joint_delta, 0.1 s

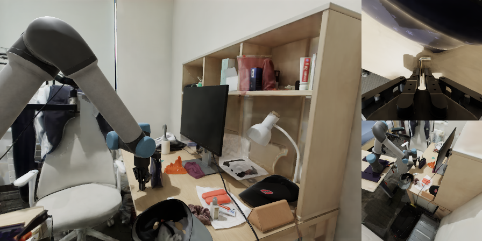R joints -166 -57 111 -143 -90 1, 512 271 20, 0 0 -100, 24 -97 0, 8. Camera 223 -483 451, 55 83 -14, 84 -55 3

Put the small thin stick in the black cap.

R500484498518500500492
